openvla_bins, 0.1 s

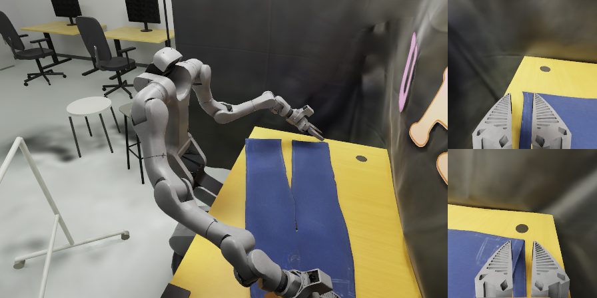R 348 482 782, 81 52 25, -11 56 -82, 57. L 574 -78 1599, 82 52 25, -11 56 -82, 57. Base. Camera 894, 0 -83 -56

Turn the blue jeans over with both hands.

128 128 128 128 128 128 124 128 128 128 128 128 128 124 128 128 128
